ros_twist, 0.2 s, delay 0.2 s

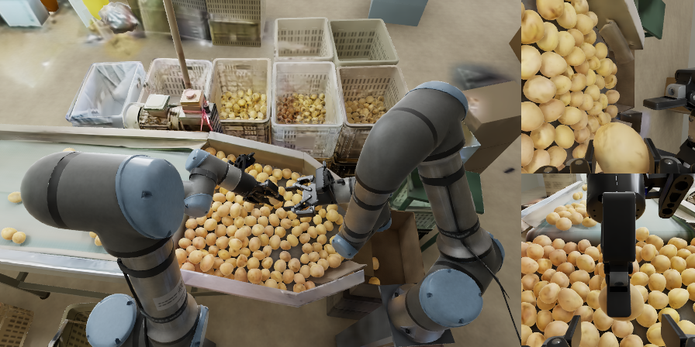R 361 -53 75, 15 89 -43, 98 -17 0, 72. L 365 -19 62, -14 -76 -64, -11 -63 77, 46. Camera -123 36 950, 56 -1 -83, -6 -100 -3

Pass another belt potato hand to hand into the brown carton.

right_twist: {linear: {x: 0.003, y: 0.006, z: -0.003}, angular: {x: -0.01, y: 0.00, z: -0.03}}
right_gripper: {position: 0.032}
left_twist: {linear: {x: 0.000, y: 0.000, z: 0.000}, angular: {x: 0.00, y: 0.00, z: 0.00}}
left_gripper: {position: 0.006}
